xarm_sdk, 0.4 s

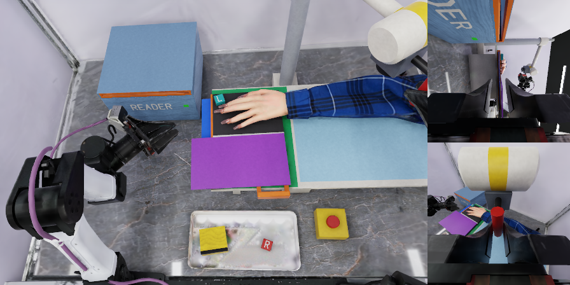R 319 -279 375, 81 59 0, 59 -81 0, 21. L 370 204 138, 71 -70 0, -1 0 100, 31. Camera -4 4 835, 43 11 -89, 6 -99 -10
right.set_servo_cartesian([319.1, -279.0, 375.4, 132.7, -89.9, 83.3])
right.set_gripper_position(225)
left.set_servo_cartesian([370.4, 203.9, 138.4, 89.7, -0.4, 45.6])
left.set_gripper_position(328)

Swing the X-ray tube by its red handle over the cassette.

right.set_servo_cartesian([289.0, -219.3, 374.2, -20.5, -89.2, 222.9])
right.set_gripper_position(191)
left.set_gripper_position(333)
